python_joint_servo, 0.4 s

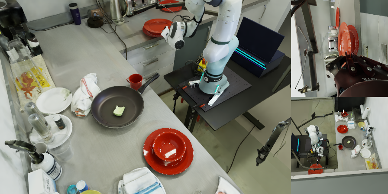R joints -84 4 5 -152 -146 125 78, 21 -556 93, -27 -93 -26, 7 25 -96, 4. Camera 914 625 985, -34 -56 -76, -85 52 0
arm.servo_j([-1.460, 0.067, 0.095, -2.659, -2.552, 2.182, 1.357])
arm.gripper.move(0.004)

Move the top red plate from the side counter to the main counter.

arm.servo_j([-1.376, 0.085, 0.153, -2.633, -2.462, 2.162, 1.310])
arm.gripper.move(0.000)
